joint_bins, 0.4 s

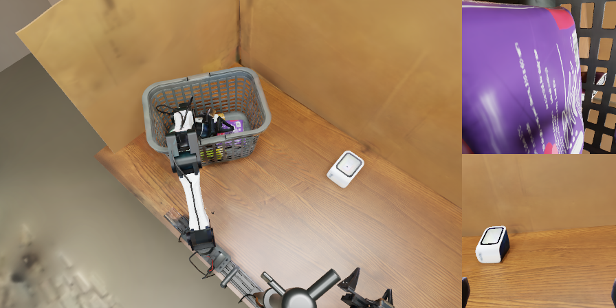R joints 5 1 0 -3 -4 11, 243 -219 200, 99 15 -2, 15 -98 -16, 101. L joints 52 136 102 -63 61 10, 381 492 81, 64 -60 -48, 33 -35 88, 101. Camera -59 40 1150, 32 31 -89, 66 -75 -2

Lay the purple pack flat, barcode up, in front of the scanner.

128 128 128 128 128 128 254 118 124 133 136 128 107 255
